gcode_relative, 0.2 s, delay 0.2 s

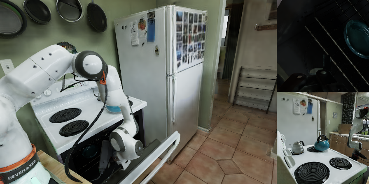R 338 -8 158, -5 84 -54, 74 39 55, 49. Camera -76 -599 837, 78 51 -36, 52 -85 -8

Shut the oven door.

G91 G1 X6.5 Y-52.8 Z9.7 A-4.5 B-10.2 C4.5 S49.9
